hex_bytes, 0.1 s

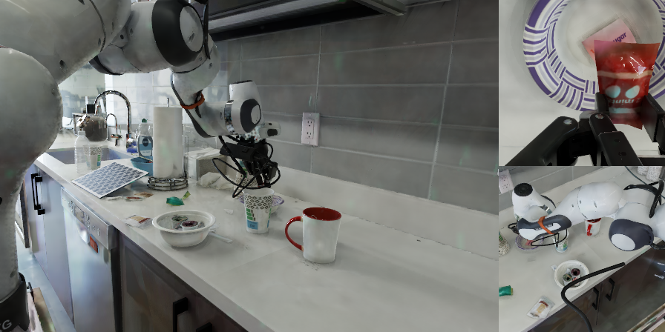R 57 280 1076, 24 94 24, -70 0 71, 32. Camera 366, 1 20 98, 100 -3 0

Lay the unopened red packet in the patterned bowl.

8177F185381C802851FFC
